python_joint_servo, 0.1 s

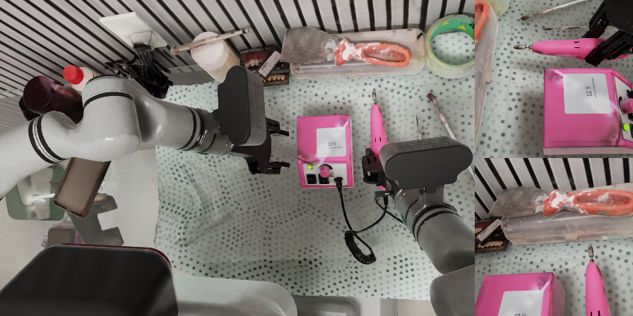R joints -25 92 -116 -123 -145 -45 195, 257 -209 35, 53 29 -79, 13 -95 -27, 29. L joints -52 -106 130 91 119 70 -166, 266 -51 54, 1 -42 -91, -100 -3 0, 44. Camera 140 -201 855, 13 26 -96, 3 -96 -26
right.servo_j([-0.432, 1.614, -2.026, -2.139, -2.536, -0.793, 3.399])
right.gripper.move(0.029)
left.servo_j([-0.910, -1.842, 2.261, 1.580, 2.084, 1.220, -2.890])
left.gripper.move(0.044)

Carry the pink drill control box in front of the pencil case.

right.servo_j([-0.415, 1.677, -2.015, -2.188, -2.634, -0.933, 3.464])
right.gripper.move(0.016)
left.servo_j([-0.912, -1.833, 2.255, 1.594, 2.079, 1.232, -2.900])
left.gripper.move(0.045)
